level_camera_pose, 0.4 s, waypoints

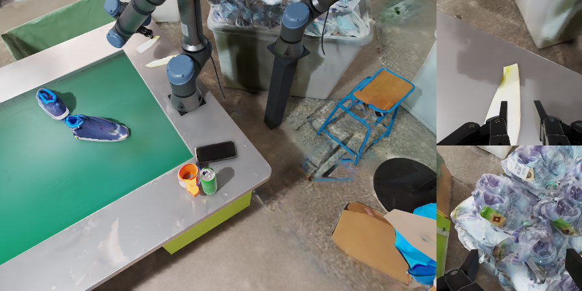R 179 686 1536, -27 87 41, 85 1 53, 88. L -409 1040 1253, 25 87 43, 87 0 -50, 29. Camera 1106, -4 87 49, 100 4 0
R545672634473587541585501553088 L398760563525587543587500450029

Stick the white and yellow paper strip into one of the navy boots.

L399762565526586543586500448028
